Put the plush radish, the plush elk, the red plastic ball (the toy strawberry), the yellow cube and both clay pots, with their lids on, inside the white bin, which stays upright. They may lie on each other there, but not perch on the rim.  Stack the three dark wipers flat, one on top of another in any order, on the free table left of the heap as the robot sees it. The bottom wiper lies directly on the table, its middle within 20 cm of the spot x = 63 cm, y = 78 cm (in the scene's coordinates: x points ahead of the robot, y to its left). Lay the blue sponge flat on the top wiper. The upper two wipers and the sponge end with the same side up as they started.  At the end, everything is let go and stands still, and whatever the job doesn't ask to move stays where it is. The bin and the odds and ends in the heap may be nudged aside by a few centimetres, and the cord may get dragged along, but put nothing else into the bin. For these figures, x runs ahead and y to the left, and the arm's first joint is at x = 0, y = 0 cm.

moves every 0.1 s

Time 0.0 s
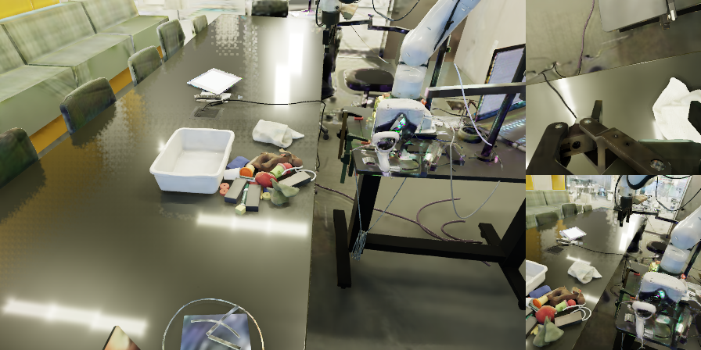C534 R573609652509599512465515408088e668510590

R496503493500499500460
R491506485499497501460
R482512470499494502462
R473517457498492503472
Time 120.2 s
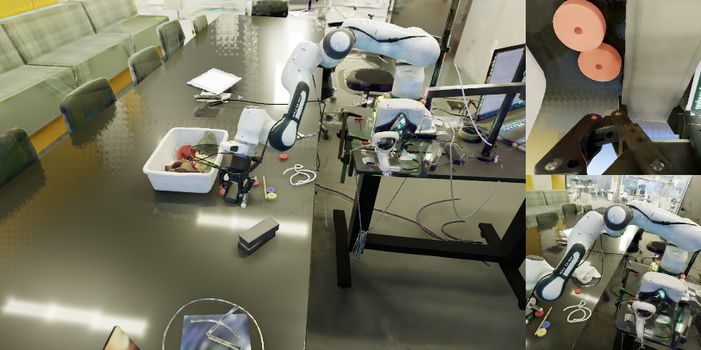C534 R471705502474586456595514471043e565590588

hold
hold
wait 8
R499492500
R499483500
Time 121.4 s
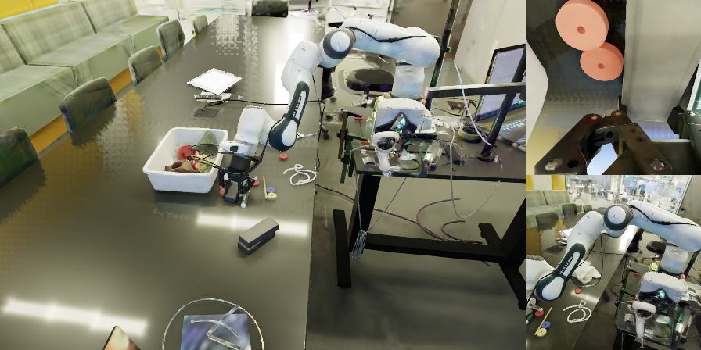C534 R470705502474586456595514472043e565590588

R500469500500501499490
R502457500500502499490
R507442497500507497490
R512431496500511496490
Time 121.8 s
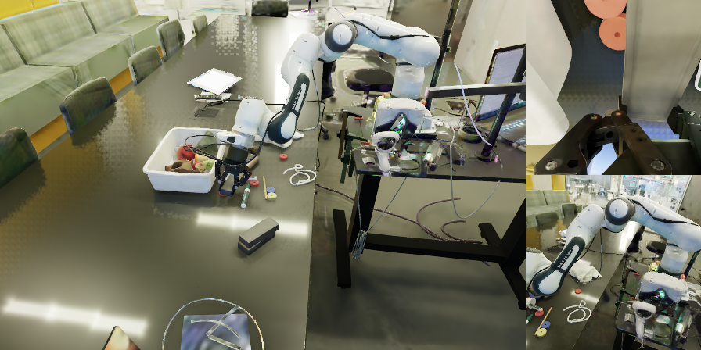C534 R467692500471585455594516469043e565582587

R522438476500516495490
R530450458501519495490
R538472438501520496490
R540487427501520497490
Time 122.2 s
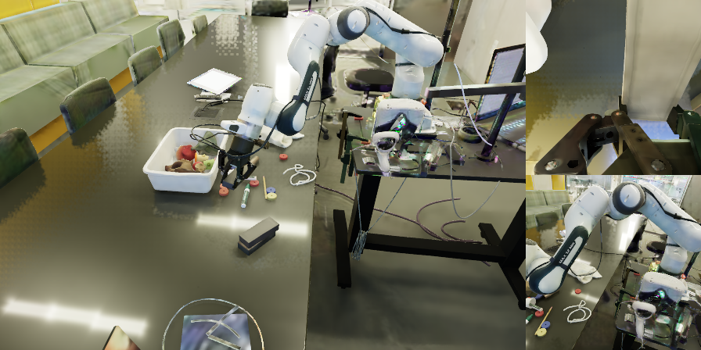C534 R473677486466585460587513453043e570568576

R538497424500520497490
R534501425500519498490
R527503429500519498490
R523505431500519498490
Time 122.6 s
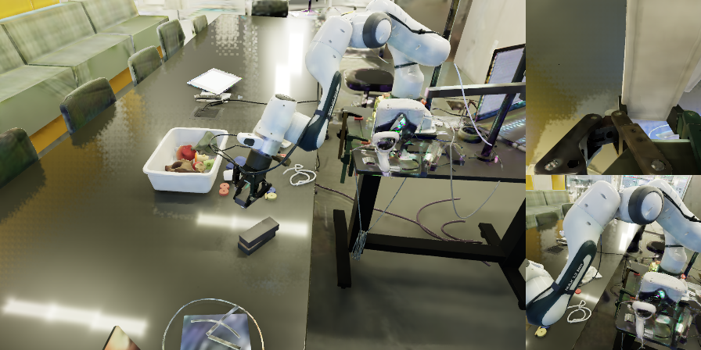C534 R485675461461585466578511438043e580567554

R516513442500516498490
R510522450501514498490
R499536467501510498490
R491546481501507499490
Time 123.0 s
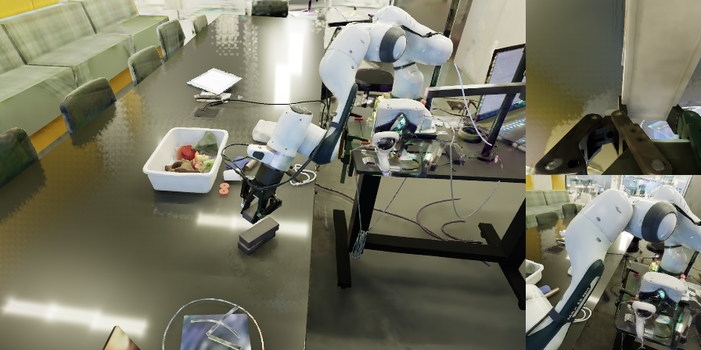C534 R490676445458586470571510430043e586573542

R487547493501504499490
R488544499501503499490
R491538502501503499490
R494533502501503498490
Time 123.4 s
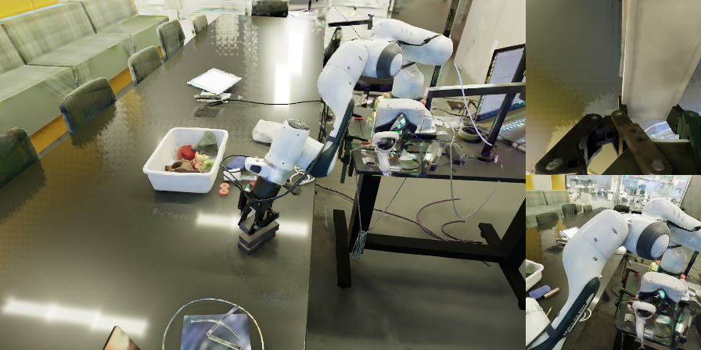C534 R488685443457585470570510429043e586585541

R496526503502503498490
R498520504502502498490
R500517504502502498490
R501515504502502498490
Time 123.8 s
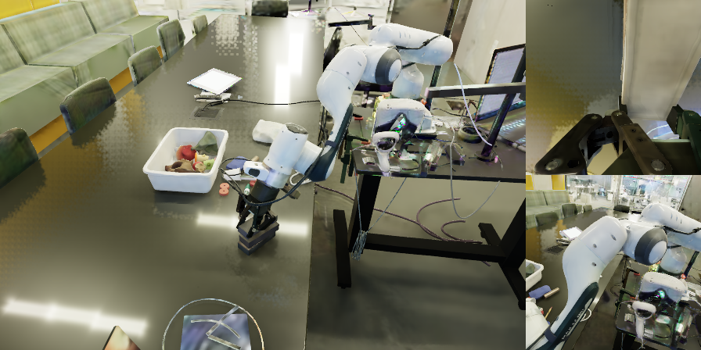C534 R487687443457585470569510429043e586589541

R502515505502502498490
R502516506502502497490
R502514505502502498490
R501509503
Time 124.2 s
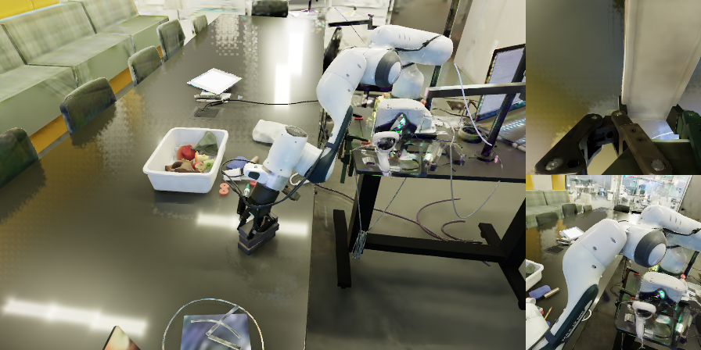C534 R487690444458586472569510428043e586590540

R500504501
hold
hold
hold
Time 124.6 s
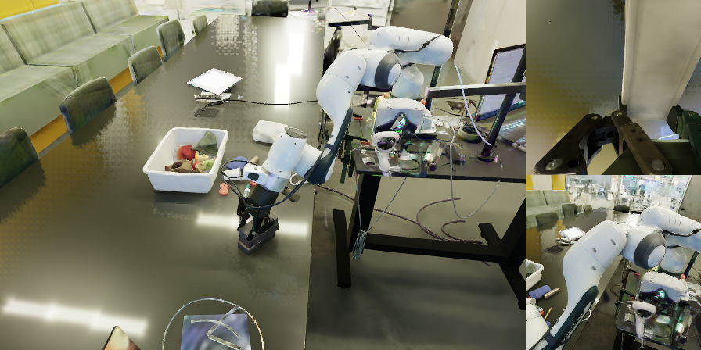C534 R487691444458586472568510427043e586592540

hold
hold
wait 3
R500500501500499500524
R500500501500499500524
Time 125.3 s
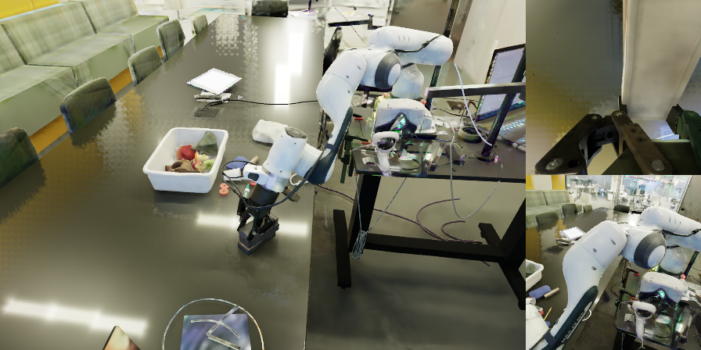C534 R487691444458586472568510427046e586592540

R500500501500499500524
R500500502500499500517
R500500502500500500507
hold
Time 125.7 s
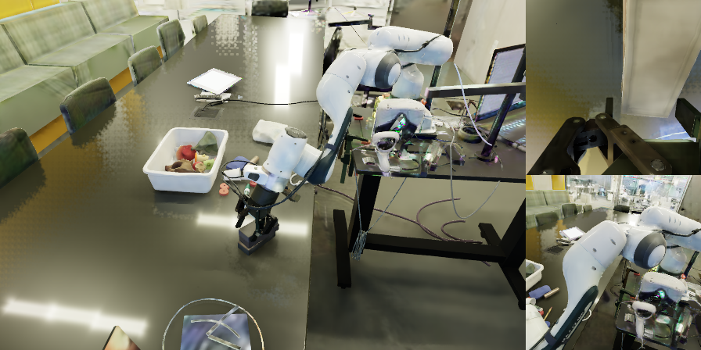C534 R487691444458586472568510428067e586592540

hold
hold
hold
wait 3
R502489501
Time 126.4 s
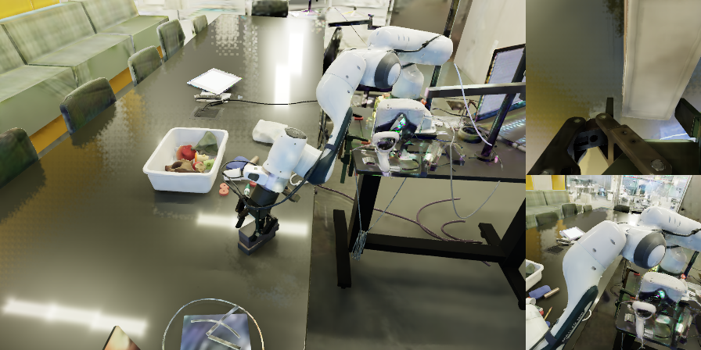C534 R487691444458586472568510428066e586591541

R504481502
R508464506
R511452510
R512455535500499499466
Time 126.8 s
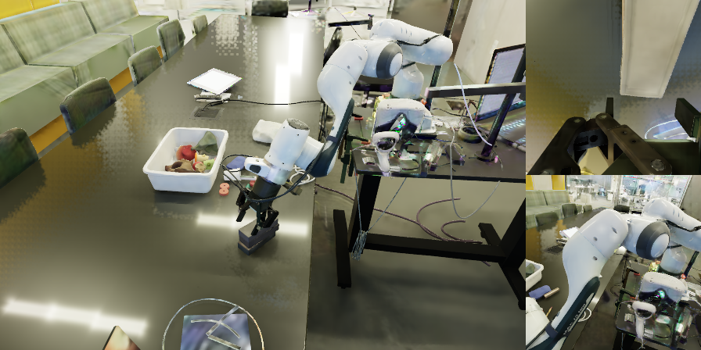C534 R488682444457586471569510428065e586582542

R513463560501497499466
R511480584501496499469
R512494597501495498479
R514501600500493498489
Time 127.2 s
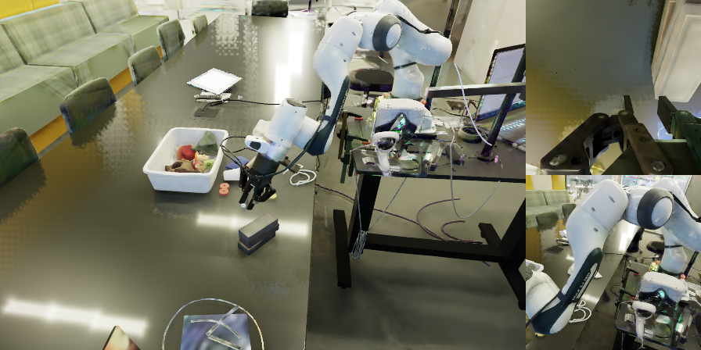C534 R487677465458585469571510430032e583563551

R515502598500493498500
R514501595500492499500
R511499592500493500500
R509498590499493500500
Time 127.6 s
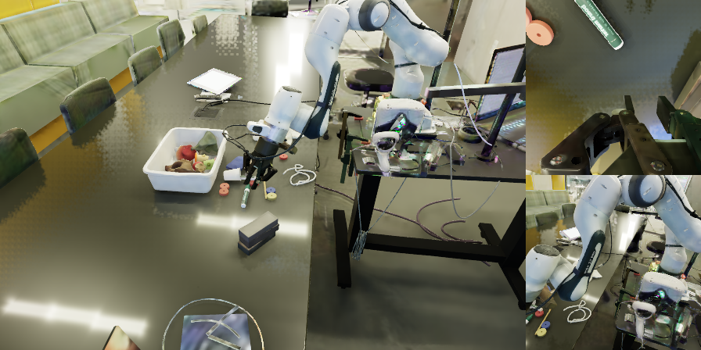C534 R490679493461586466575508435031e578554568

R506499589499493500500
R504499589499493501500
R501499590499493501500
R499500589499494502500
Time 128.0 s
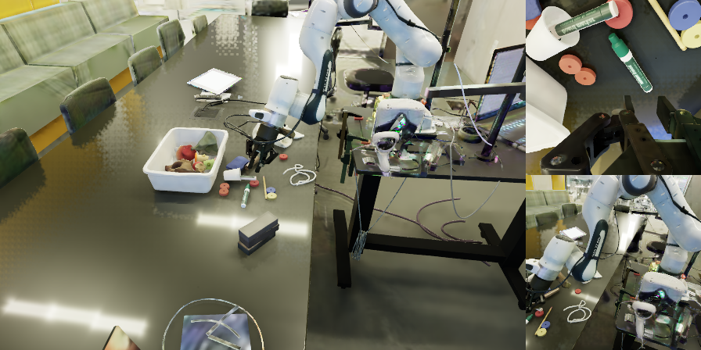C534 R491680520464586463580507440031e575550590

R498500589499494502500
R496501589498494502500
R495503588498494501500
R494507589498495501500
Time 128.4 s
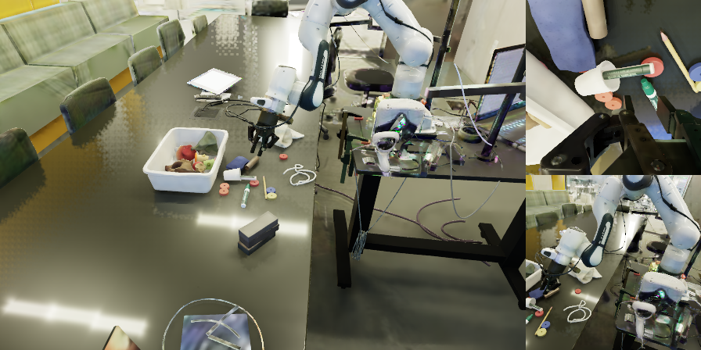C534 R492680544466585460583507445031e576549614

R492509589498495501500
R491511587498495501500
R490511585497495501500
R489513575497495501500
